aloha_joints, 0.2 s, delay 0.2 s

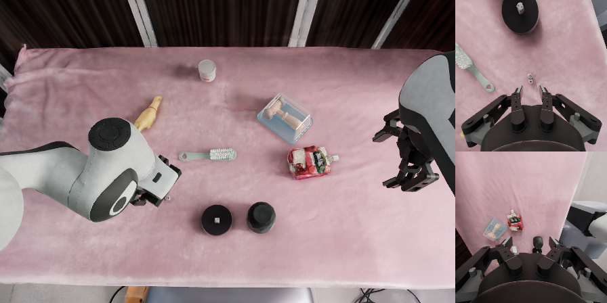R joints -53 -13 34 -135 24 117 12, 444 -334 269, 0 26 -97, -100 -1 0, 85. L joints 28 20 -35 -141 26 155 49, 466 159 53, 0 -1 -100, -83 55 0, 40. Camera 224 -40 862, 39 1 -92, -3 -100 -2
[0.490, 0.347, -0.615, -2.458, 0.461, 2.705, 0.855, 0.47, -0.918, -0.234, 0.587, -2.362, 0.424, 2.033, 0.211, 1.00]

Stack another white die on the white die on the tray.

[0.387, 0.410, -0.507, -2.438, 0.535, 2.751, 0.724, 0.47, -0.918, -0.234, 0.587, -2.362, 0.424, 2.033, 0.211, 1.00]
